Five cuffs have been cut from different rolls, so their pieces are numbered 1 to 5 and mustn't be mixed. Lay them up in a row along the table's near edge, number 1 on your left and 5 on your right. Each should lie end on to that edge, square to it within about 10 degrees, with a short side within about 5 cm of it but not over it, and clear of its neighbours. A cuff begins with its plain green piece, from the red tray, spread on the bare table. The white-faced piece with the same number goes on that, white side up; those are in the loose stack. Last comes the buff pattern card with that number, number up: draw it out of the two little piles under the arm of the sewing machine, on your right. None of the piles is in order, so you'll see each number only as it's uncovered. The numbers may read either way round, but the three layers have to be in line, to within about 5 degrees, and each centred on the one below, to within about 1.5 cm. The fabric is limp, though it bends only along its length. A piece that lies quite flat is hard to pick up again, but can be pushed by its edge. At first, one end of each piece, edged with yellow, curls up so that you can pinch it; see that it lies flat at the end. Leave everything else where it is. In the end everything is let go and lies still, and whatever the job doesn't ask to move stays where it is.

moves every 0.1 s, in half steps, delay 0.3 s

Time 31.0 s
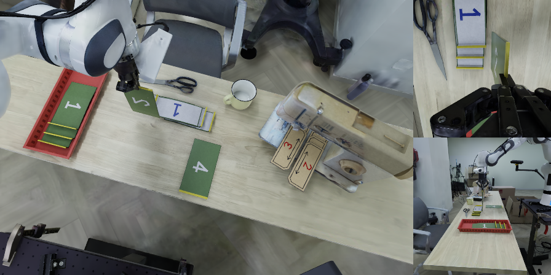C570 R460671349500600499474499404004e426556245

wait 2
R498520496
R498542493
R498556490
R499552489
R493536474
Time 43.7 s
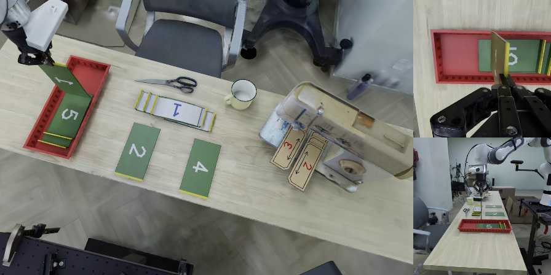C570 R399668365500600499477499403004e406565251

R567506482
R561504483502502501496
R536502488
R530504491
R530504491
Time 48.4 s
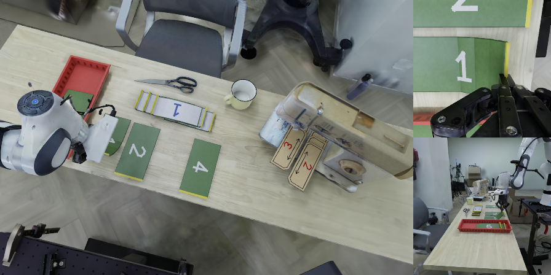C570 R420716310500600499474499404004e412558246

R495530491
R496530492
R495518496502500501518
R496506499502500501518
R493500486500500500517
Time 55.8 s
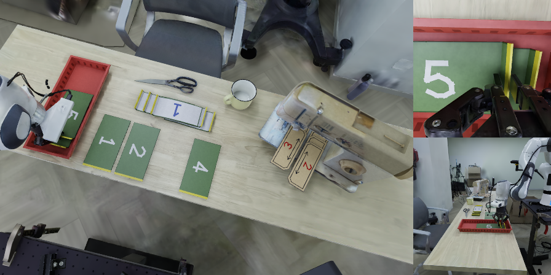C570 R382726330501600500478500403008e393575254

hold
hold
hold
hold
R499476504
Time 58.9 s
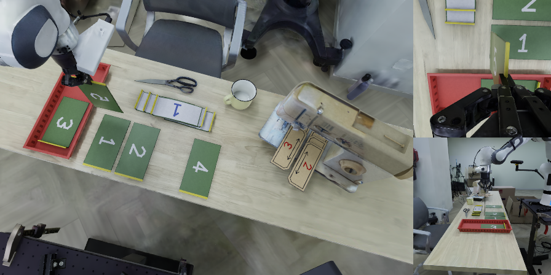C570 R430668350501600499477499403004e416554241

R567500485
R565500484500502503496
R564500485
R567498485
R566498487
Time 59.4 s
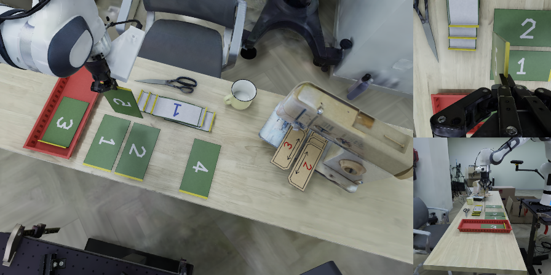C570 R448668347500600499476499403004e421553241

R564500485
R564502485
R566500487
R567500488
R566500487500502500496
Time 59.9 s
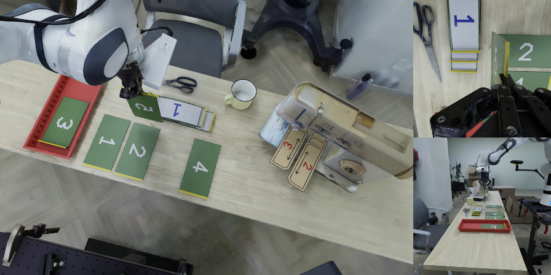C570 R466668343500600499476499403004e426553241

R566500487
R564500488
R567500488
R567500488
R564500488
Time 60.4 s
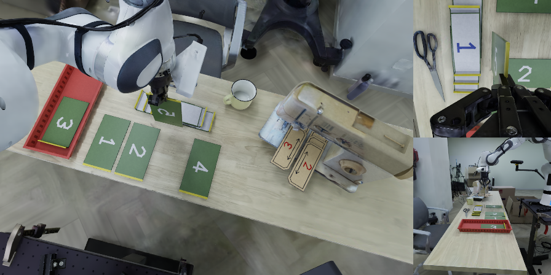C570 R482669340500600500475500403004e431555243

R564500488
R567500488
R567500488
R566498487
R566500487499502502496
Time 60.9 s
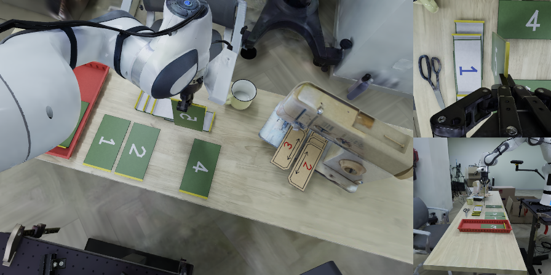C570 R500670336500600499475500403004e437558245

R566500487
R566500490
R566498490
R566498490
R567500488
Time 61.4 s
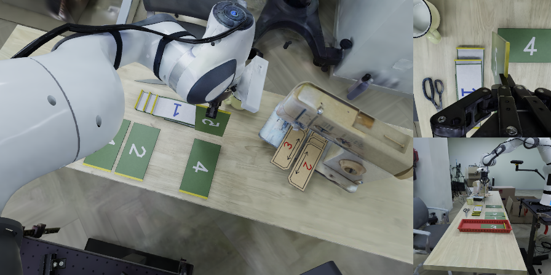C570 R520670332500600499474499403004e445563248

R560500490
R537498497
R528496497
R528496497
R534498494
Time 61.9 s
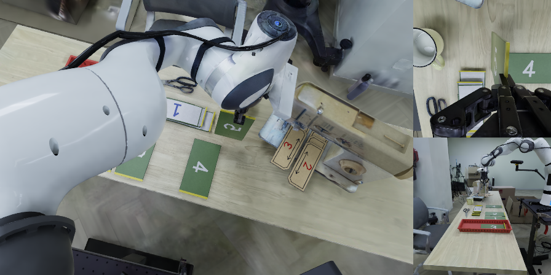C570 R536671329500600499474499403004e452569250

R527500496502502501496
R510498500
R508498499
R511496499
R515498497
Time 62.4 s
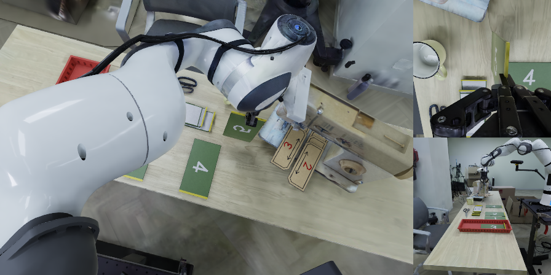C570 R542671328500600499473499404004e456572251

R514498499
R514498499
R511498499
R506498499
hold
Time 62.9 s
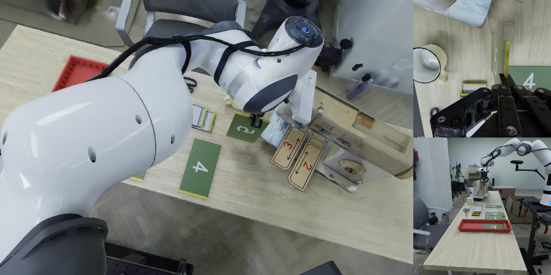C570 R546671327500600499473499404004e458573251

R499496502
hold
hold
hold
hold
hold
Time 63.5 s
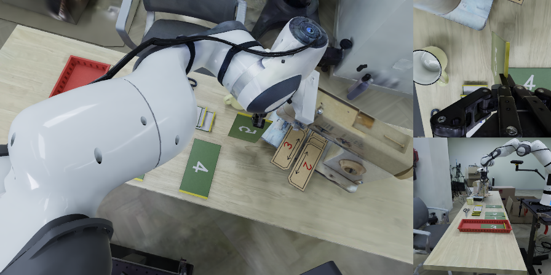C570 R547671327500600499473499404004e459574251

R499520494
R499540492
R499554486
R497552485
R493536471
R489528460
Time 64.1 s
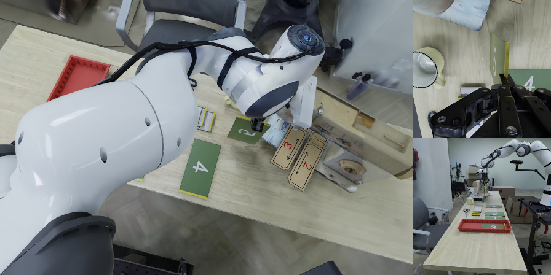C570 R547676326499600499473499404004e459574251

R482526446
R480534439
R482532443
R485532446
R483534445
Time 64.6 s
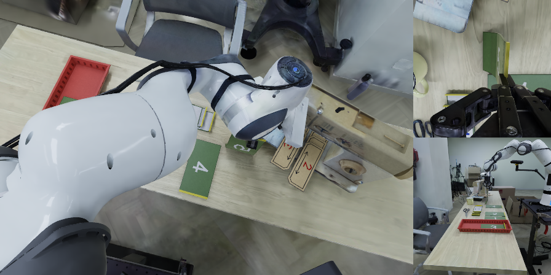C570 R544686314499600499473499404004e457571250

R483540445
R484540448
R482542449
R484544448
R484546450
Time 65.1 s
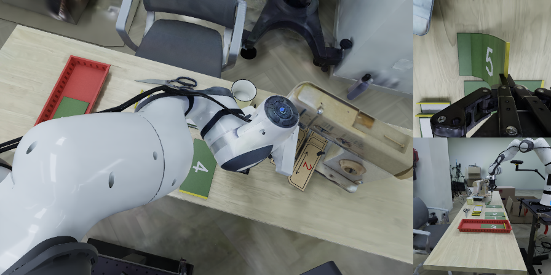C570 R540696300499600499473499404004e456567247

R486546454
R485548456
R486552457
R488554459
R490550468
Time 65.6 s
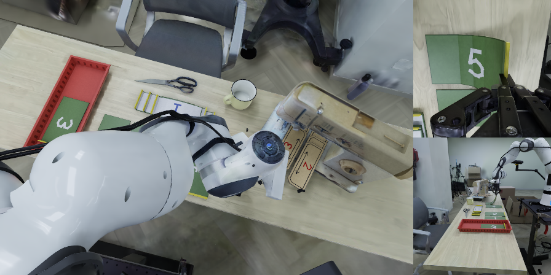C570 R536708286499600499473499404004e458567246

R494544476
R494534485
R496532486e525510492
R496528489e526508488
R497528487
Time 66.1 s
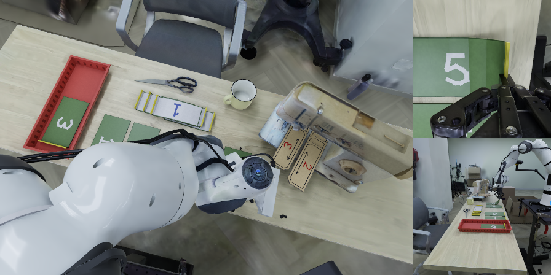C570 R534720278499600499473499404004e462571246

R498516493498500499518
R497506500498500499518
R493500484500500500517e510490482
R489502463500498500507e517484470
R489510460
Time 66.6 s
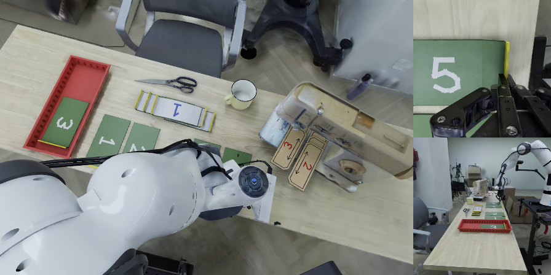C570 R534725276500600499473499404015e467572245

R491518477
R491524495
R495522496
R500510497e517504488
Re513500487
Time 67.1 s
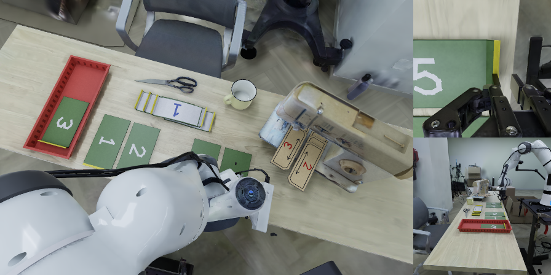C570 R532728269499600499473499404022e469571241

R500476503
R498452506
R501414527
R507398542
R510402547
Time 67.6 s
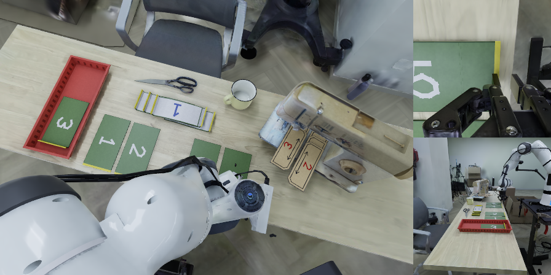C570 R532727269500600500473499404022e470571240

R508414543
R506458521
R502490504
R499510494
R501504498
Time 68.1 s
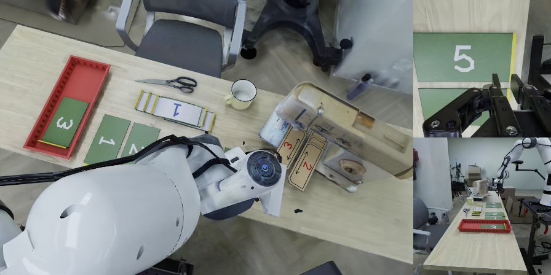C570 R535702280499600500474500404022e460560236

hold
hold
hold
hold
hold
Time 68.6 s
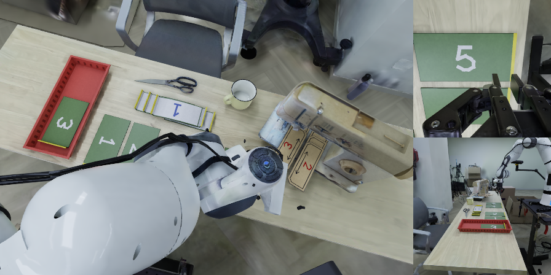C570 R535703279500600499474499404022e459560237

hold
R493500505e497498500
R481500520e492498504
R459500544e482498509
R438498565e474496515
R416498579e466496519
R399498588e461496519
R379498592499502502500e455496520
R362498594e449496520
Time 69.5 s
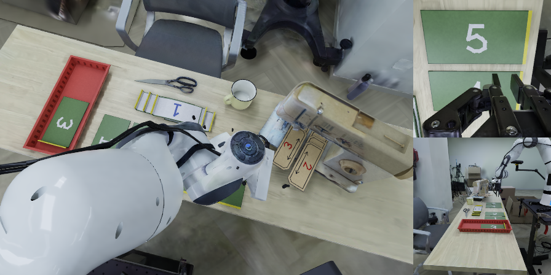C570 R522703292499600499474499403022e454559239

R345496590e443494518
R329494584e439492514
R318494575e437492510
R311492562e437494507
R306492547498500499500e438492503
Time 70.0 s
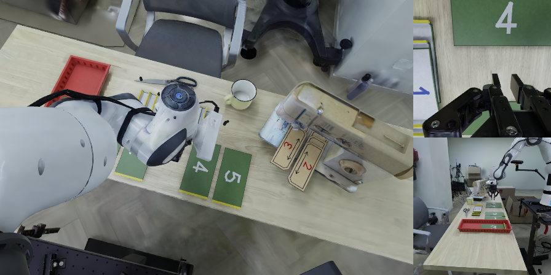C570 R483703317498600499474498404022e441558243

R303492531e436492499
R305492515e439494496
R313490500e441492490
R323490488e446492487
R337490477500500497500e450492485
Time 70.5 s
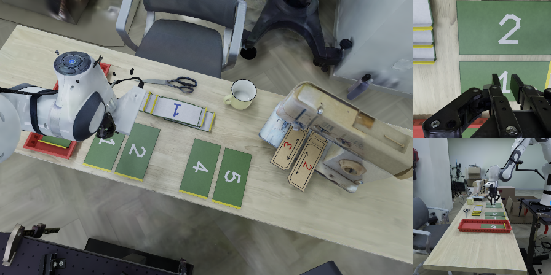C570 R430701329499600498474498403022e424556244

R354492470e456494484
R372492467e462494484
R395492467501500498500e469494484
R421494471e476496485
R444496477e483496489
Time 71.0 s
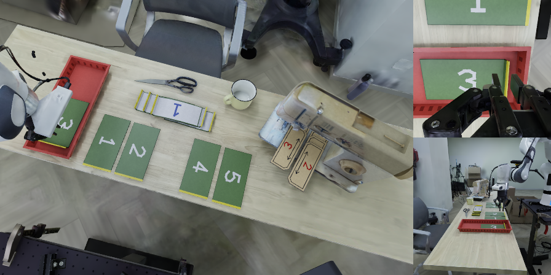C570 R386698323500600498475498403022e412554241

R469498487e491498495
R491500495e498500499
hold
hold
hold
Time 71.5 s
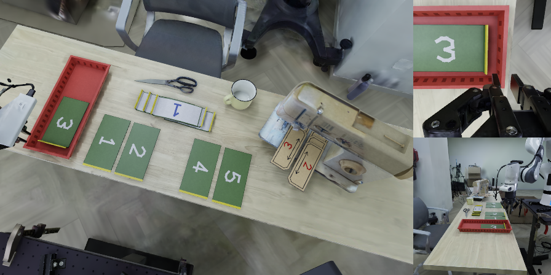C570 R373697318500600499475499403022e407554239

hold
R506522505
R512546510
R514570517
R515572520
R513566519
R508536512
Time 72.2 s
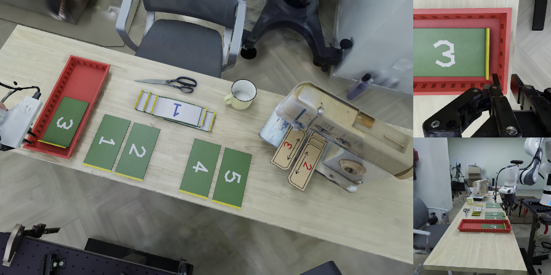C570 R375705319500600499474499403022e406557243

R507532511
R505534509
R506538508
R504534508
R502522504
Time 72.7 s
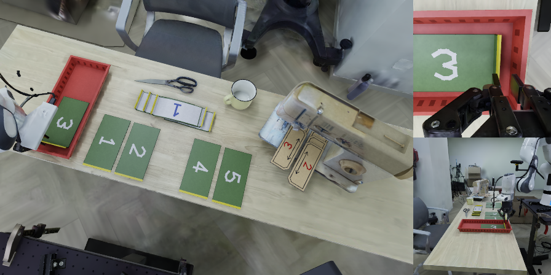C570 R377717321500600499474499403022e405565250

R502524504
R502524504
R502516504
R502514504
R502516504
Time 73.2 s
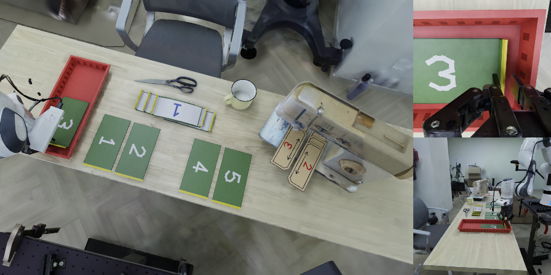C570 R378724322500600499474499403022e404570254

R502518504
R502512504
R500506503
R500504503
R502504501500500500478
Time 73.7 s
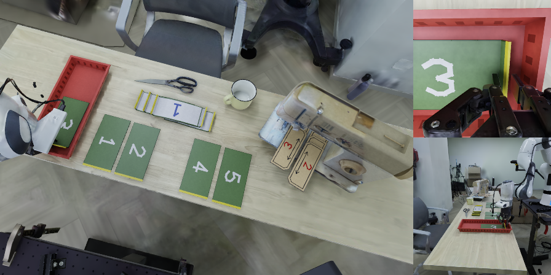C570 R378727322500600499474499403022e404572256

R502504501500500500478
R500502503500500500482
R500502503500500500492
hold
hold
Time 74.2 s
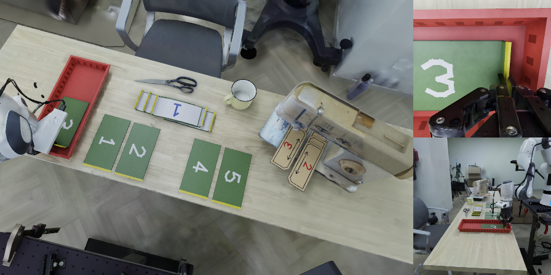C570 R378727322500600499474499403004e404572256

hold
hold
R502476504
R504452508
R504414514
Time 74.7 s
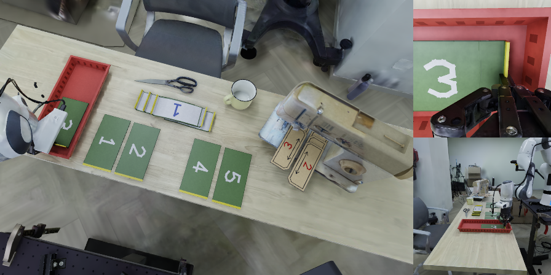C570 R378727322500600499474499403004e404571255

R506398518
R512396533
R514402546
R516410562
R516414568
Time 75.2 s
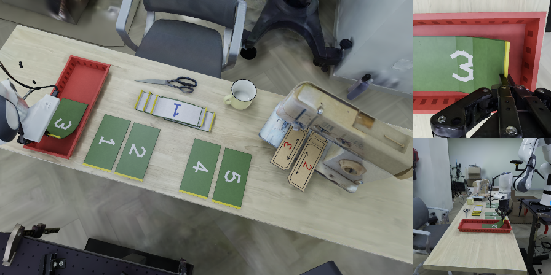C570 R379707328500600499474500403004e407563250

R516414568
R517410564
R513400544
R510396526
R533424507
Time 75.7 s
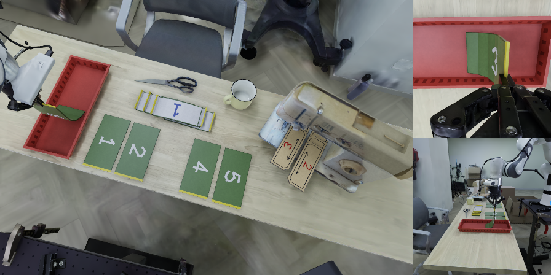C570 R384686344500600499474499403004e411559246

R558458499
R569482495
R563488493
R561492489
R570502488
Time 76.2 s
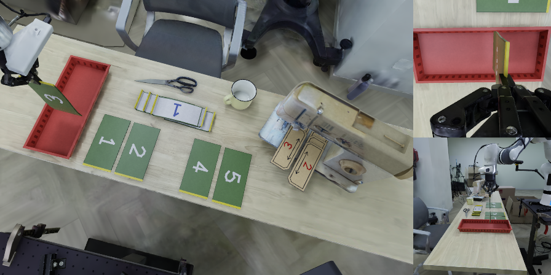C570 R395668350500600498474499403004e415554242

R572502492
R567498491
R566498490
R567500491
R567500491
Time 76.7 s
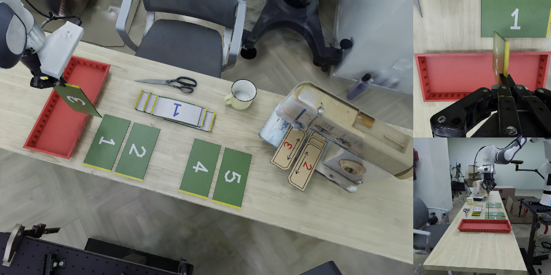C570 R410667348500600498474499403004e420552240

R567500491
R569500489
R569500489
R567500491
R566498492
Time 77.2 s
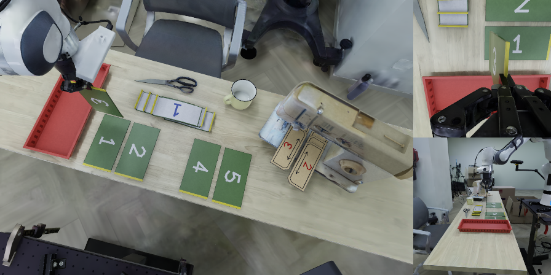C570 R430668346500600498474499403004e425551239

R567500491
R567500491
R566502492
R568502494502502501496
R568502494
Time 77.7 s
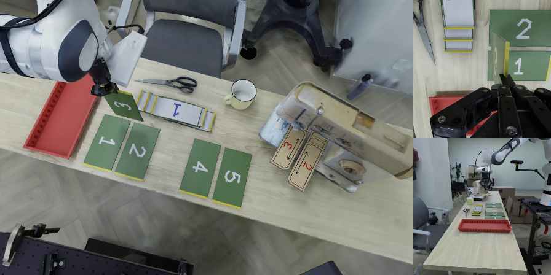C570 R449669344500600499474499403004e430551239

R569502492
R566500495
R566500495
R565500494
R558500493
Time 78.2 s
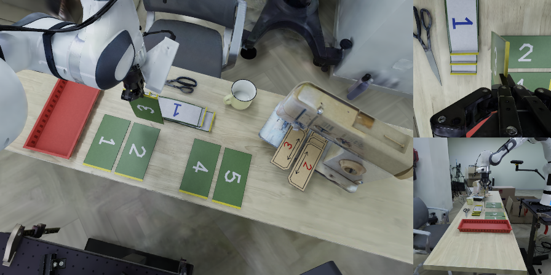C570 R467670343500600499473499404004e435553239

R538500495
R529500496
R527498496
R529498496
R525498498
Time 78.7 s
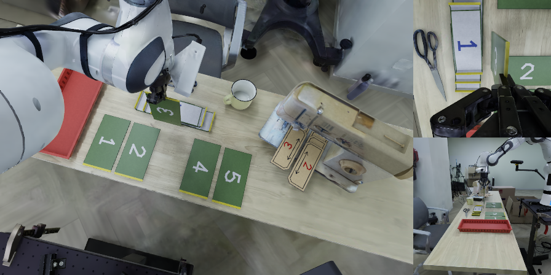C570 R480670341500600499474499404004e439554241

R510500500
R508500499
R511498496
R517496496
R515498497
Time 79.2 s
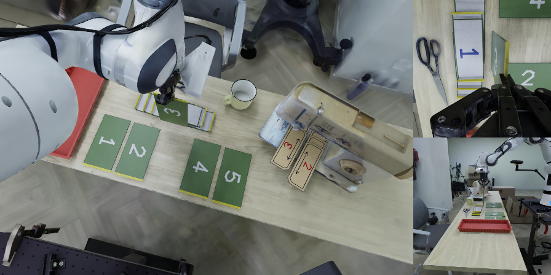C570 R485670341500600499474499404004e441556242

R514500499
R508500499
R504498498
R498496499
R498496499
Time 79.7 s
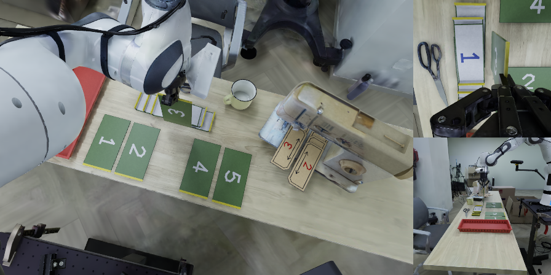C570 R489671341500600499473499404004e441556242

hold
hold
hold
hold
R500522497
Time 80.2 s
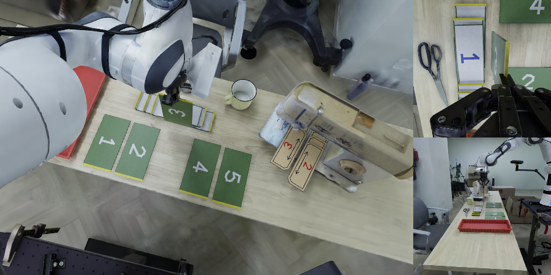C570 R489670341499600499474499404004e442556242

R501542496
R502556494
R501554493
R495538475
R491528461
R487526447
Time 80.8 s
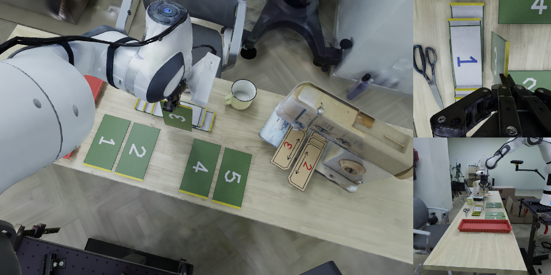C570 R489680339499600499473499404004e442558244

R500500500
R500500500500500500496
R502484523
R498508490
R504506498
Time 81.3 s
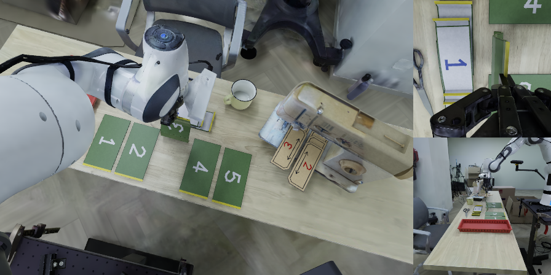C570 R488681337499600499473499404004e442557243

hold
hold
hold
hold
R503476505
